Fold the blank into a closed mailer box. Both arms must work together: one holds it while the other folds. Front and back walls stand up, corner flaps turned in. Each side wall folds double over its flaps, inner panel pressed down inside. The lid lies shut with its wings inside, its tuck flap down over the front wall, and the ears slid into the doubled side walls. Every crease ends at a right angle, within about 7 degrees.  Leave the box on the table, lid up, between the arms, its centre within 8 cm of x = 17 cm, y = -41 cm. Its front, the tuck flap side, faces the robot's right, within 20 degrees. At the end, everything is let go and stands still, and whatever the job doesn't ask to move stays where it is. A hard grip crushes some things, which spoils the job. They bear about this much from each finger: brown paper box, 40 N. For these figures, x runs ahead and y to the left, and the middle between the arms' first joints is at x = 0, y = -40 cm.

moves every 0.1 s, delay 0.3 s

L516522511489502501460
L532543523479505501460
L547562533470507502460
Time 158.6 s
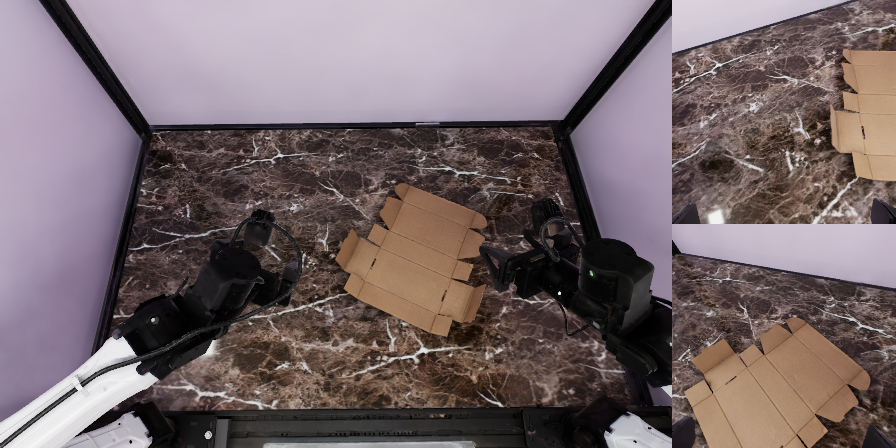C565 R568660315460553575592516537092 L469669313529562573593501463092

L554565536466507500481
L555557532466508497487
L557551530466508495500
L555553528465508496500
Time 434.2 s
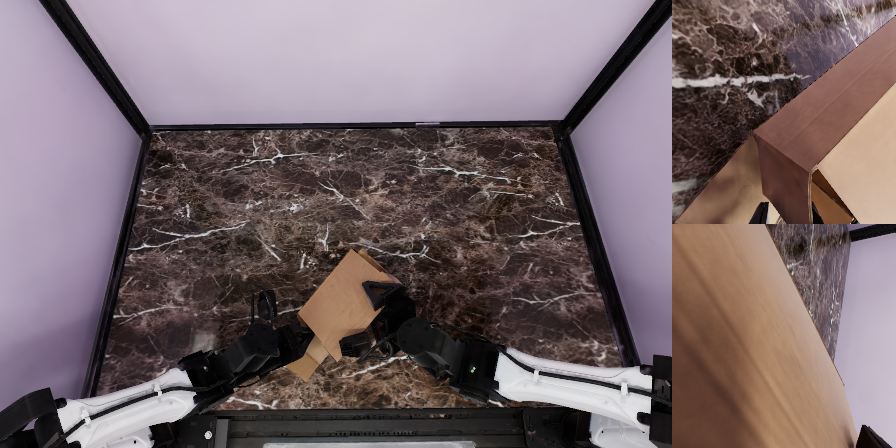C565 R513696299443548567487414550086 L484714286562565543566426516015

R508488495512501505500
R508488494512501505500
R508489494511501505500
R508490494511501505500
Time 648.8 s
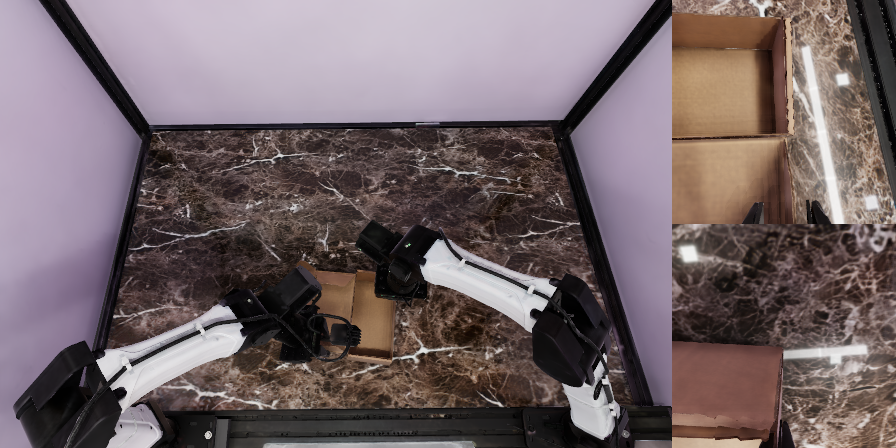C565 R529720309501600498599499486002 L492712278554583483487488402021

hold
L500499500501500499511
L500500500501500499511
L500500500501500498508
hold
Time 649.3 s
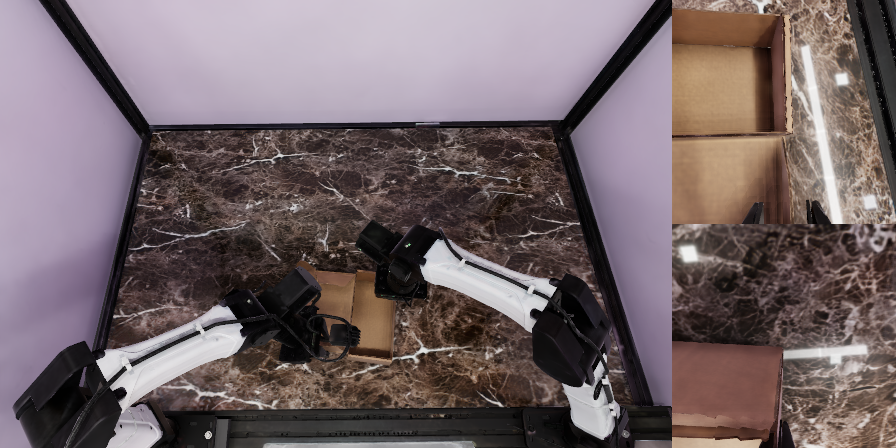C565 R529720309501600498599499486002 L492712278554583483487488402025

L496490503502500498500
L492480503503500498500
L486475504
L482474503
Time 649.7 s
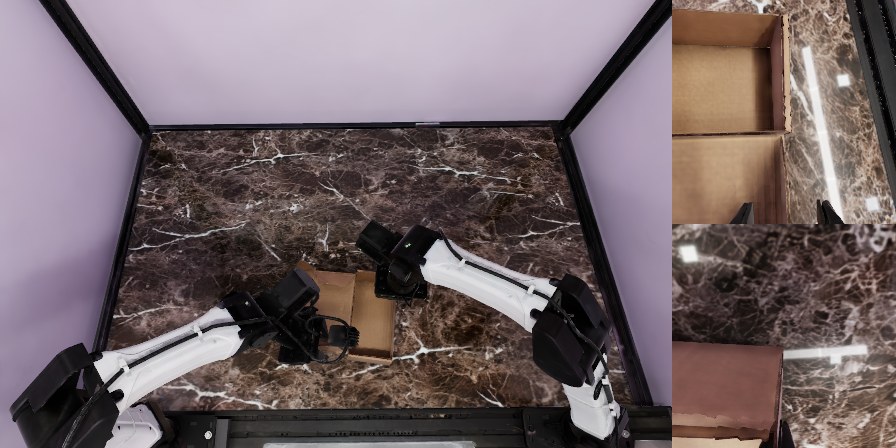C565 R529720309501600498599499486002 L492712278555582484487489401032

L480477502
L481478501499503503500
L481484502497507503500
L480490502496509503500
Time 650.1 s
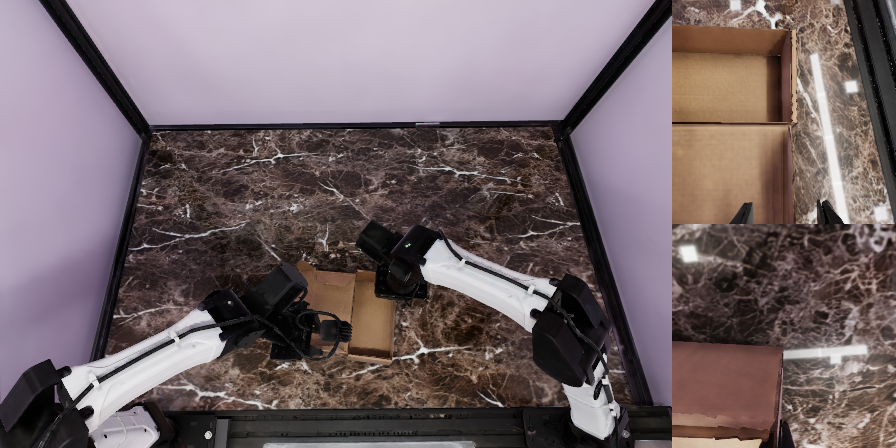C565 R529720309501600498599499486002 L488705280557581488490493401032

L478497502493512503500
L477503500492513503500
L478505498490514503500
L478506497490515503500
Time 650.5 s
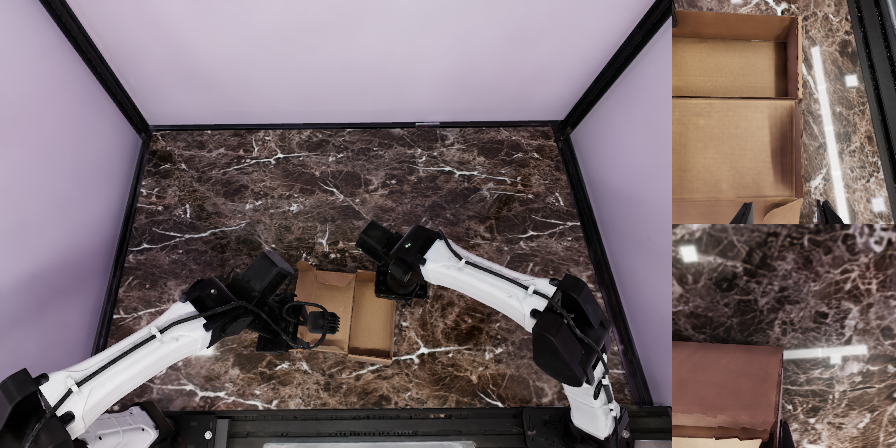C565 R529720309501600498599499486002 L481701283555583487489492401032

L479505497489515503500
L479503497490515502500
L486509498486516502500
L492516498482518501500
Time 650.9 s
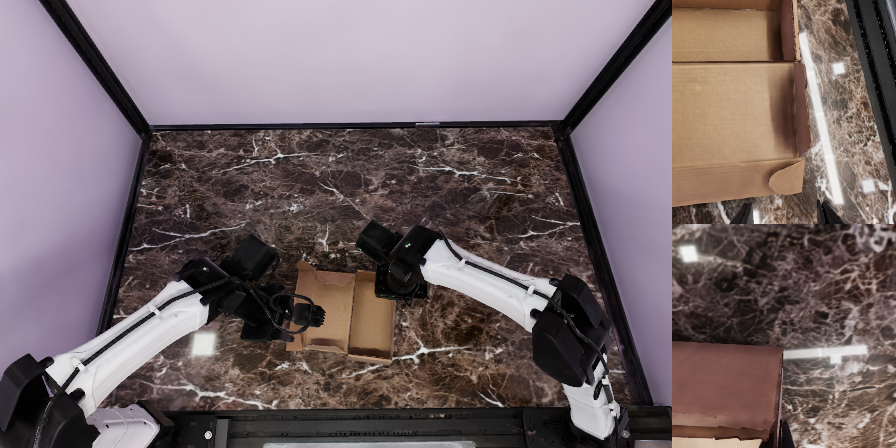C565 R529720309501600498599499486002 L474703286550584479481487403032

L499521500479519501500
L500523500477519500500
L499512495482514499500
L499501491487510498500
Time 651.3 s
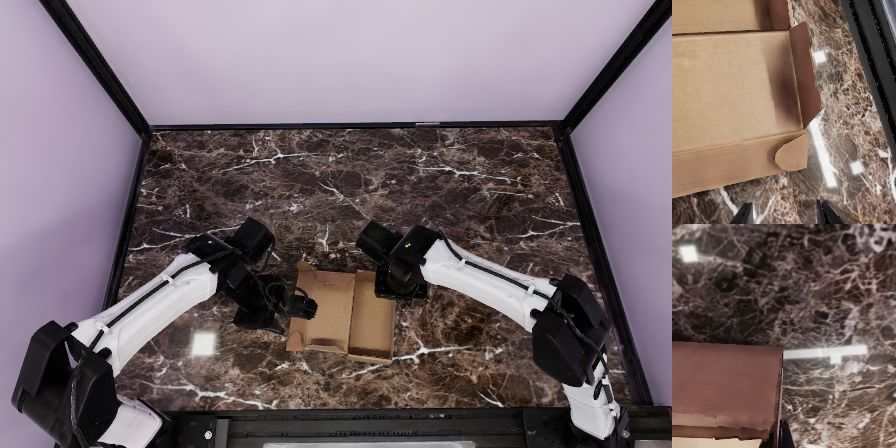C565 R529720309501600498599499486002 L471708290543583465470476408032

L498494487491506497500
L499491488492504497500
L501492490493502497500
L501493491493502498500
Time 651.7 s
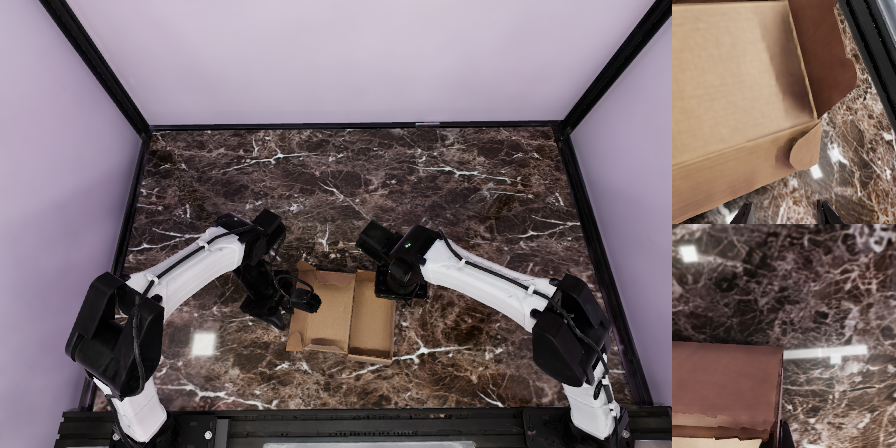C565 R529720309501600498599499486002 L471713291537580453462467414032

L501494492494501499500
L500497494495501500500
L499500495495500500500
L498502496497500501500
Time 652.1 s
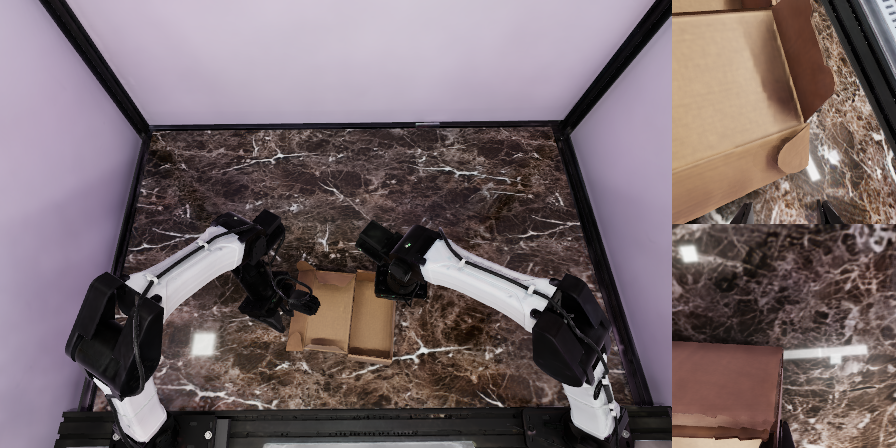C565 R529720309501600498599499486002 L471711290539578450459466415032

L499502499
hold
hold
hold
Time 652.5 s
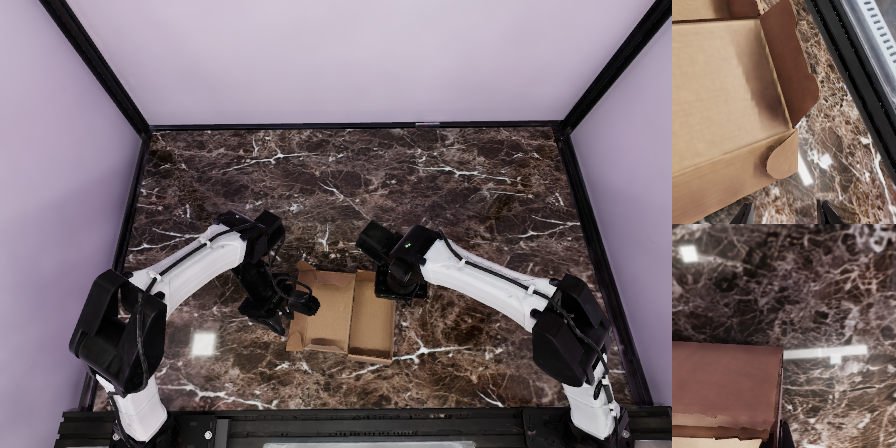C565 R529720309501600498599499486002 L471711288538575447459462417032

L501505501498501500500
L503510501496503500500
L505514501493505500500
L506516500492506500500
L506512497493506499500
L506508494494505499500
L506505492495504499500
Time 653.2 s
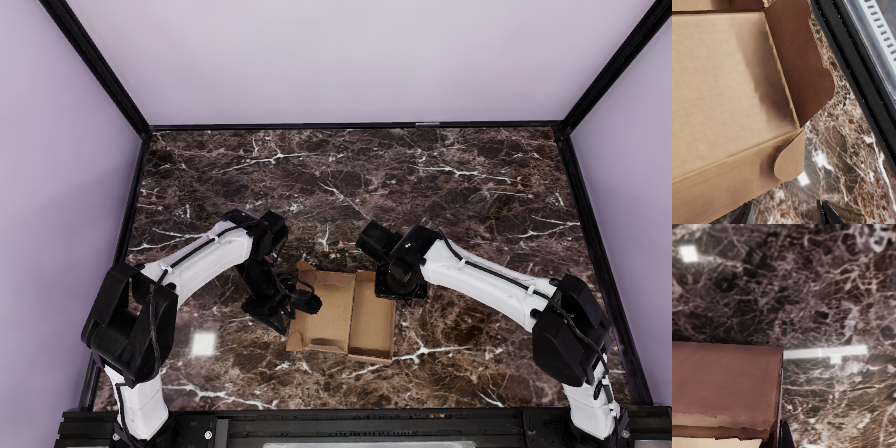C565 R529720309501600498599499486002 L472715290536573442457458420032

L508504492495505500500
L507503488496505500500
L505502485496505500500
L502500481497503500500
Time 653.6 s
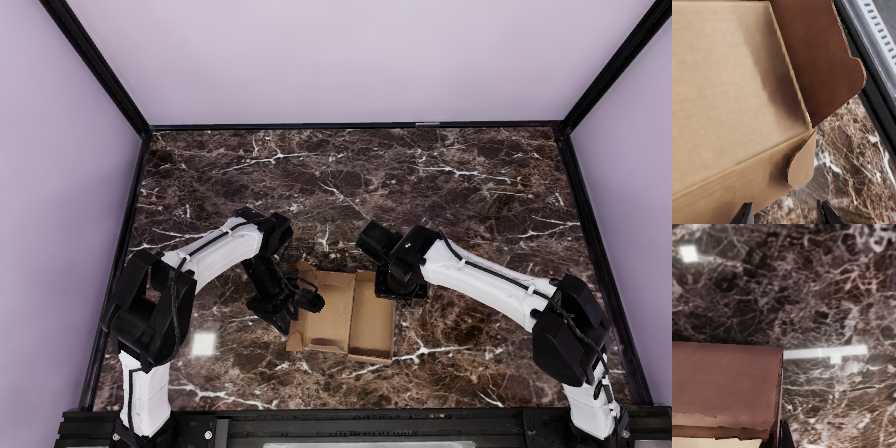C565 R529720309501600498599499486002 L473718289535570437455454424032

L499499479497502500500
L497499479
L498496484501501500500
L501493490504500498500
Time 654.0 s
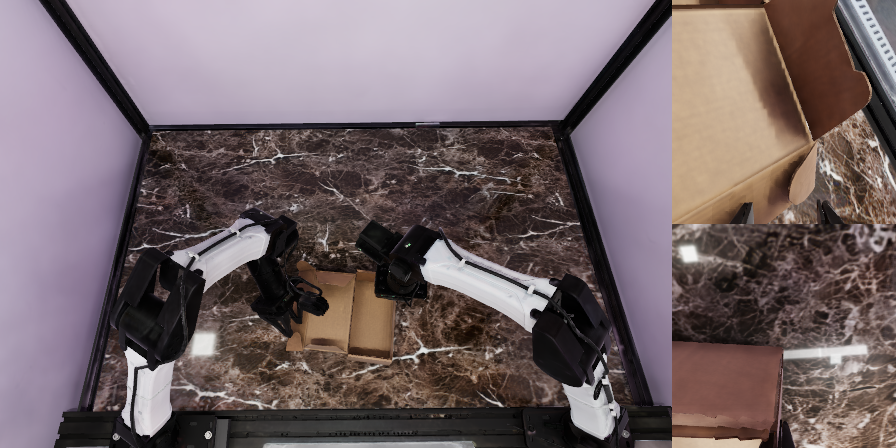C565 R529720309501600498599499486002 L474719287533568434453451426032

L502492492506499498500
L502492493508497497500
L502493492509495498500
L502495492511493498500
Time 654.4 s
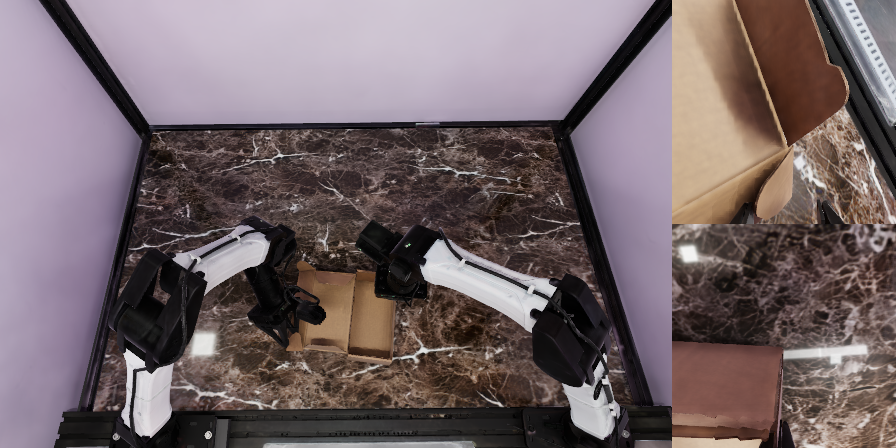C565 R529720309501600498599499486002 L472719283532567433453450427032

L504495494513492498500
L505497495514491498500
L506498497514491498500
L505500498515490498500
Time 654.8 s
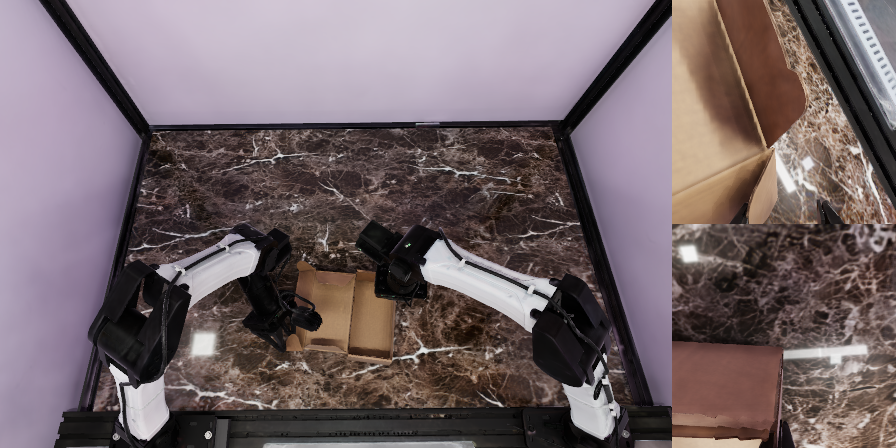C565 R529720309501600498599499486002 L471717280536571439456455422032

L505501499516489498500
L505502500517488498500
L505502502518488498500
L506502504519487499500
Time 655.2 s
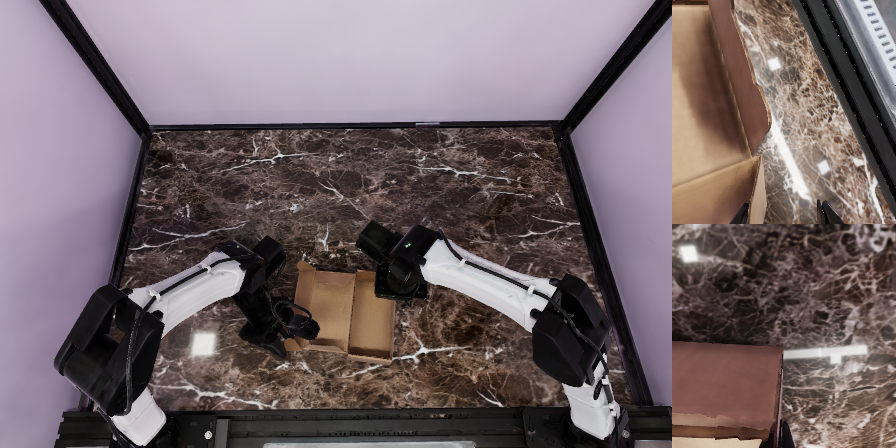C565 R529720309501600498599499486002 L471717277542575450462464415032

L505503506519487499500
L505503507517487499500
L505503508516488499500
L505503510512491499500
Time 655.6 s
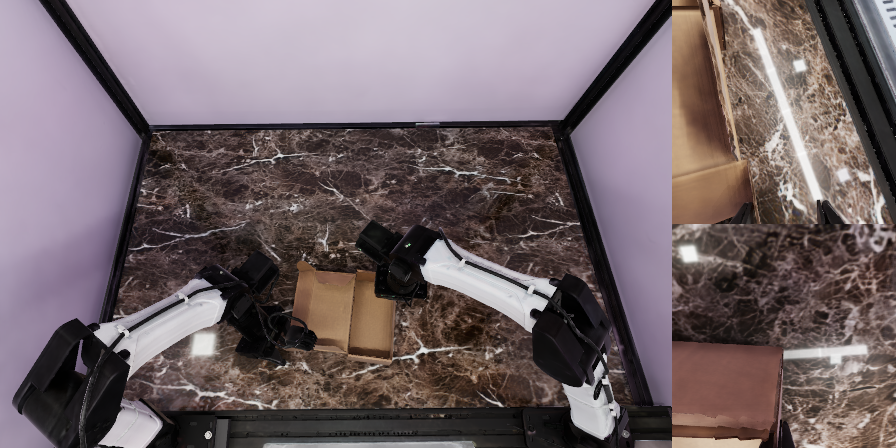C565 R529720309501600498599499486002 L471717275548580464470476408032

L505502510510494500500
L504501510508496500500
L503502508506497500500
L503501506506497500500
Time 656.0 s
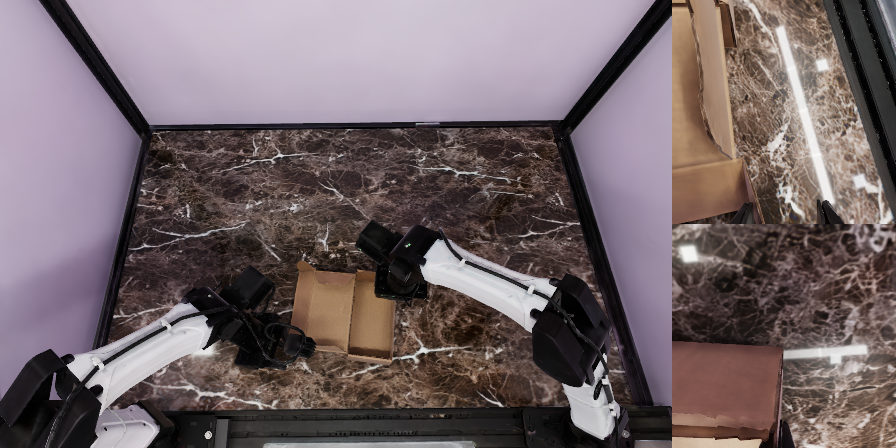C565 R529720309501600498599499486002 L471717274550582474477483404032

L503501506506498500500
L502501505505498500500
L502500504504499499500
L501500503
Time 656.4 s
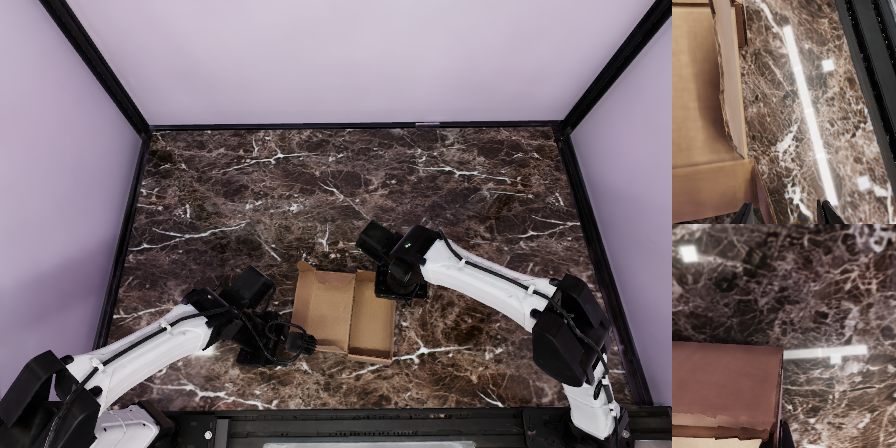C565 R529720309501600498599499486002 L472717275550583477479486403032

hold
hold
hold
hold
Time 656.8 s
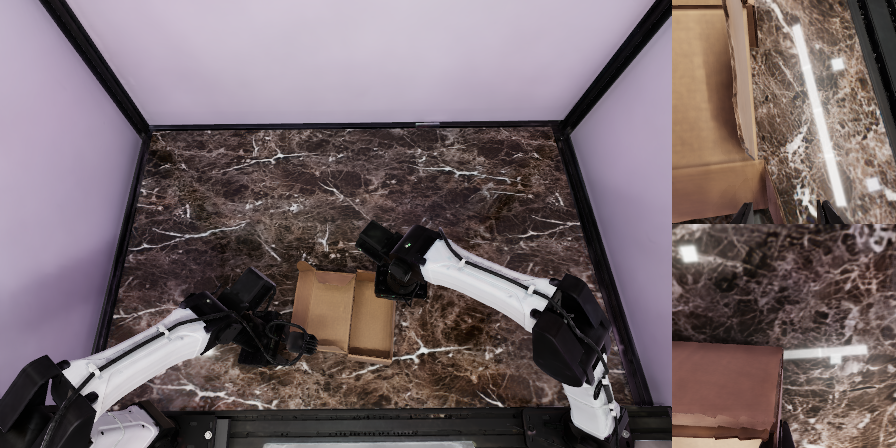C565 R529720309501600498599499486002 L472717277551584481480489403032

hold
L500501501502498500500
L501502503506495500500
L502502506504497500493
L503502509501499501493
L503501511499500500484
L503501511499500500488
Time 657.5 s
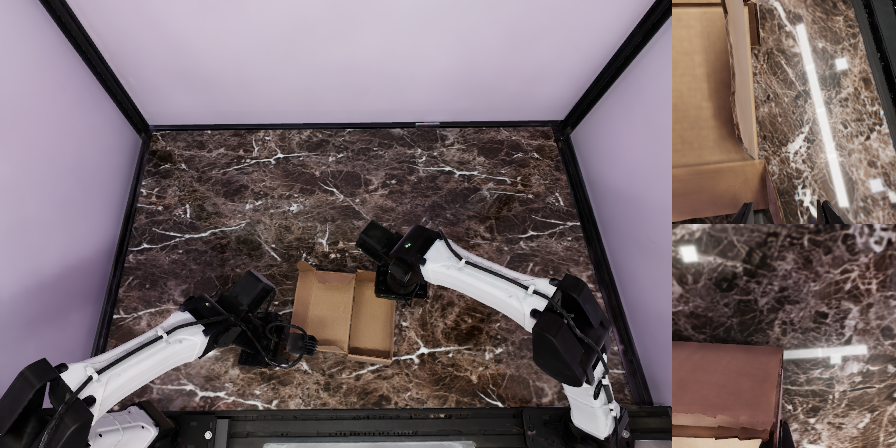C565 R529720309501600498599499486002 L472718276551584484482492402031

L503499508500500500492
L502498508
L502497508
L502497508
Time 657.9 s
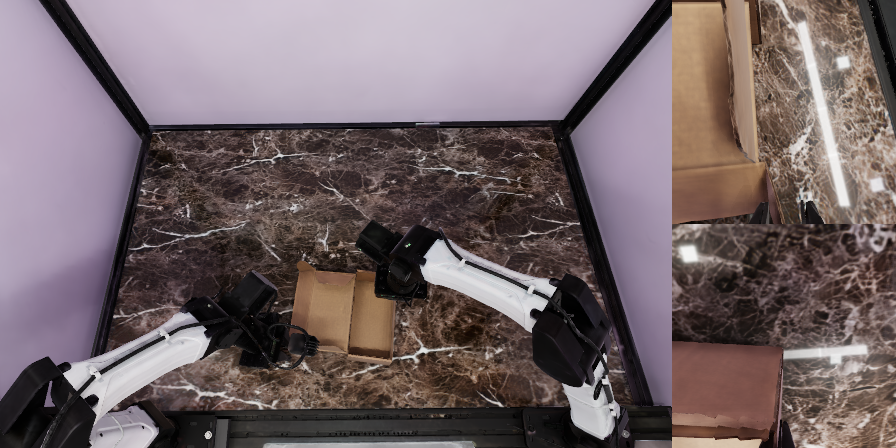C565 R529720309501600498599499486002 L472719276550585483482491402015

L502498506
L500500503
L499501499499501500490
L499501499499501500490
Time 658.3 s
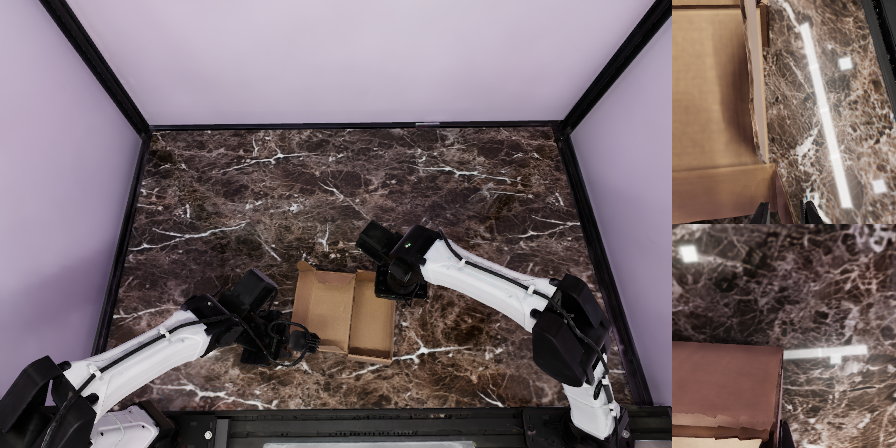C565 R529720309501600498599499486002 L473718279551584484482492402015

L500500499499500500495
hold
hold
hold
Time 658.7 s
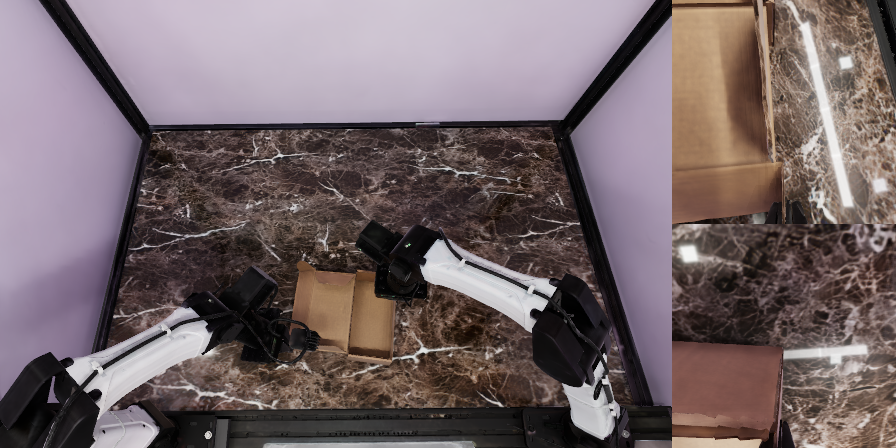C565 R529720309501600498599499486002 L473718279551585484482492402001

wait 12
L500500499500500500506
L500500499500500500506
L500500500500500500506
hold
hold
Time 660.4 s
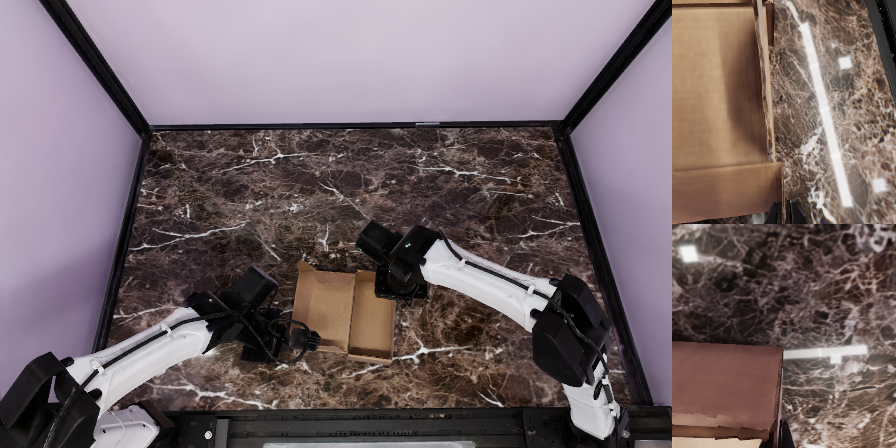C565 R529720309501600498599499486002 L473718278551584483482491402003

hold
L499500500501500500505
L499500500501500500505
hold
hold
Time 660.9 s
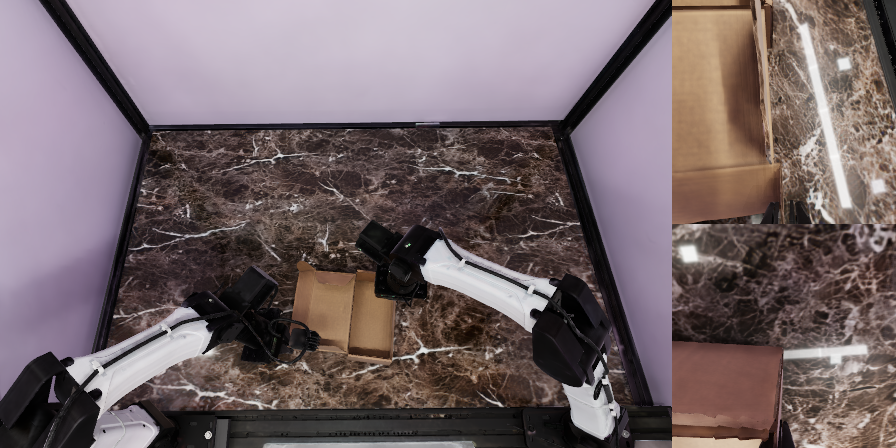C565 R529720309501600498599499486002 L473718278551584483482491402006

hold
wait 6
L499501500500500500508
L499501500500500501508
L499502500500500501506
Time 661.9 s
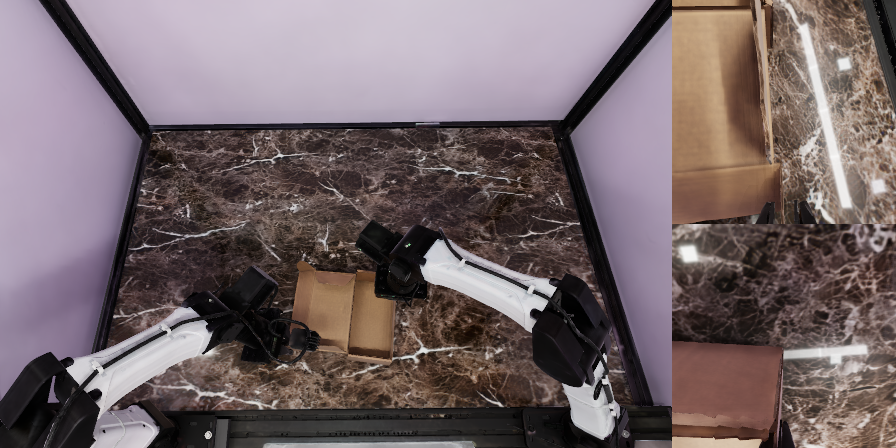C565 R529720309501600498599499486002 L473718278551584483482492402009

L499502499
L499502500
L499502500
L499502501500500501505
